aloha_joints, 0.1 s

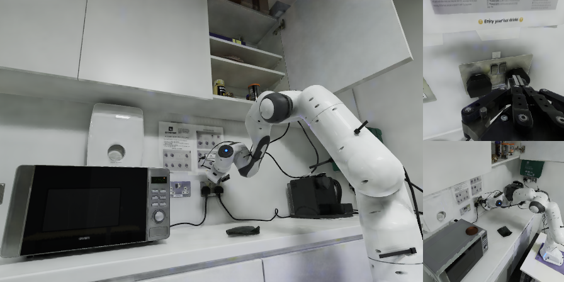R joints 29 24 -31 -94 -93 169 -69, 824 59 233, 91 -26 -34, -27 -96 1, 1. Camera -351 599 124, 88 -39 27, -39 -92 -5
[0.508, 0.410, -0.535, -1.637, -1.629, 2.947, -1.210, 0.01]

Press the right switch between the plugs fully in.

[0.470, 0.488, -0.514, -1.549, -1.537, 2.961, -1.272, 0.00]
